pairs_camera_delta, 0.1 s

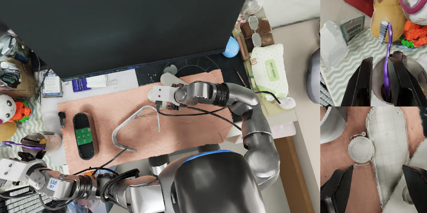R 33 -30 701, -34 4 94, 11 -99 8, 54. L -436 155 566, -83 -28 48, 40 -90 18, 17. Camera 743, 0 -8 -100

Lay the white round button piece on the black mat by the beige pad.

R: position x=-18 y=+18 z=+4 rotation rx=+4.9 ry=+4.4 rz=-9.4 grip=-1 | L: position x=+0 y=+0 z=+0 grip=+1
